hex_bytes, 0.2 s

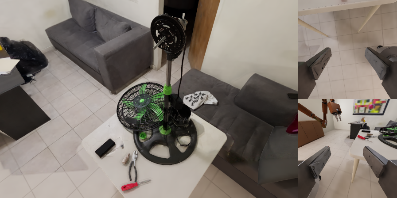R 220 1010 -130, -90 21 38, 39 -1 92, 51. L -369 1001 16, 26 94 22, 64 1 -77, 52. Base. Head 0 60. Camera 1187, -1 78 63, 100 2 0

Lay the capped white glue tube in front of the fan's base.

8008008008008008006598008008008008008006208837EA800800800
